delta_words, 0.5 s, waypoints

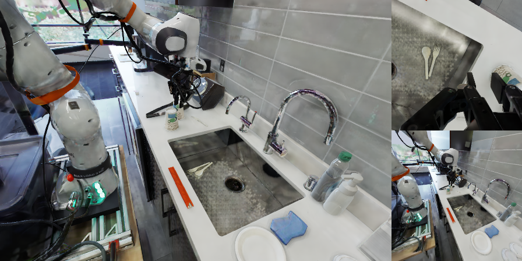R -56 390 769, -10 99 5, -77 -11 63, 28. Camera 811, 3 57 82, 100 -5 0

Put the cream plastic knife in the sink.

R right 77 down 76 away 112 tipaway 1 ccw 37 tipright 3 close 1
